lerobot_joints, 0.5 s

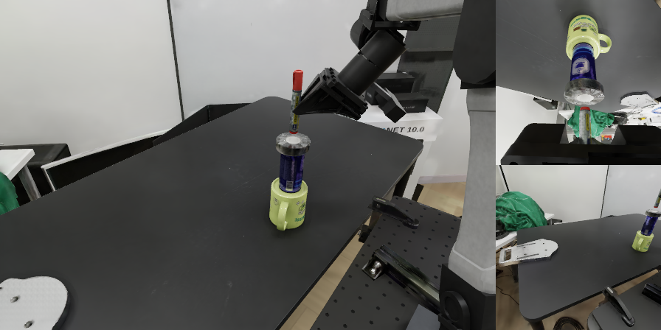R joints -44 113 101 -70 -34 104, 387 -189 295, 47 33 -82, -57 82 0, 15. Camera 72 304 540, 56 -62 -55, -74 -67 0
{"j1.pos": -43.7, "j2.pos": 112.6, "j3.pos": 100.8, "j4.pos": -70.3, "j5.pos": -34.3, "j6.pos": 104.2, "grip.pos": 21}

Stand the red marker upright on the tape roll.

{"j1.pos": -44.3, "j2.pos": 112.7, "j3.pos": 97.6, "j4.pos": -67.1, "j5.pos": -34.8, "j6.pos": 104.2, "grip.pos": 0}
